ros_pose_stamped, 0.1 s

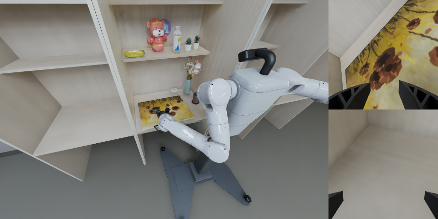R 358 -413 204, 74 31 -60, 37 -93 -1, 89. L 290 405 148, 87 -2 -50, -37 -69 -62, 42. Camera -359 535 821, 70 -18 -69, -25 -97 0
right_pose: {position: {x: 0.3580, y: -0.4131, z: 0.2037}, orientation: {x: -0.877, y: -0.168, z: -0.441, w: 0.090}}
right_gripper: {position: 0.0894}
left_pose: {position: {x: 0.2899, y: 0.4051, z: 0.1479}, orientation: {x: -0.795, y: 0.343, z: -0.464, w: 0.188}}
left_gripper: {position: 0.0419}

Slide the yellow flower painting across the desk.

left_pose: {position: {x: 0.2758, y: 0.4022, z: 0.1368}, orientation: {x: -0.781, y: 0.359, z: -0.464, w: 0.216}}
left_gripper: {position: 0.0423}
